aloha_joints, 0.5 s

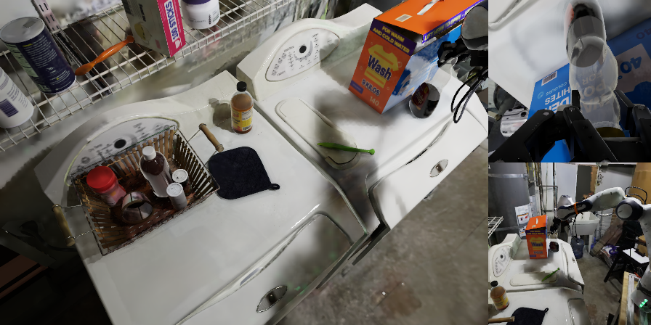R joints -18 33 7 -82 0 136 -12, 784 -155 205, 35 -1 -94, 1 100 -1, 35. Camera 70 474 813, 55 -2 -84, -5 -100 -1
[-0.306, 0.584, 0.121, -1.436, 0.006, 2.374, -0.202, 0.42]

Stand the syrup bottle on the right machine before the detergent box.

[-0.314, 0.591, 0.128, -1.434, 0.010, 2.364, -0.205, 0.82]
